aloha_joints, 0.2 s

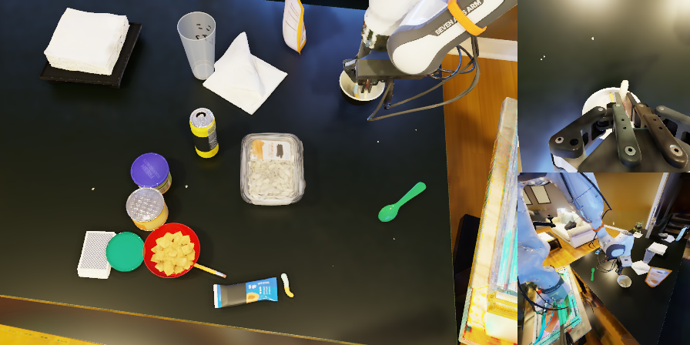R joints -24 15 7 -140 -5 153 57, 464 -136 121, -2 0 -100, 93 36 -2, 11. Camera 463 601 1011, 16 -43 -89, -93 -36 1
[-0.410, 0.255, 0.117, -2.439, -0.087, 2.676, 0.995, 0.12]

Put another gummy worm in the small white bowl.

[-0.475, 0.352, 0.103, -2.357, -0.074, 2.707, 0.868, 0.00]
